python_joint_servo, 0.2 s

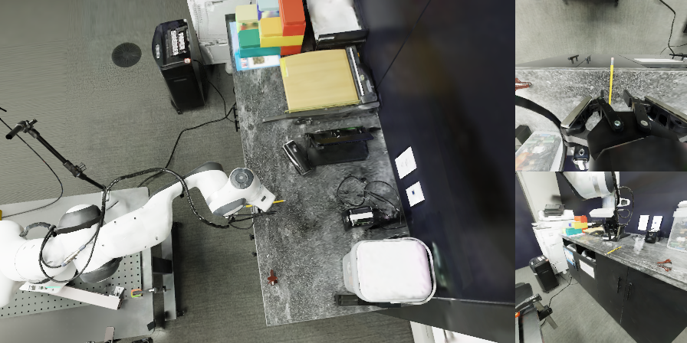R joints -3 60 28 -59 -30 122 21, 795 172 90, 14 1 -99, -6 100 0, 45. Camera 768 -132 1427, 3 30 -95, 100 -10 0
arm.servo_j([-0.060, 1.045, 0.487, -1.033, -0.516, 2.127, 0.361])
arm.gripper.move(0.045)

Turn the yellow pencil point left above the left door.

arm.servo_j([-0.057, 1.062, 0.482, -1.032, -0.525, 2.153, 0.367])
arm.gripper.move(0.038)
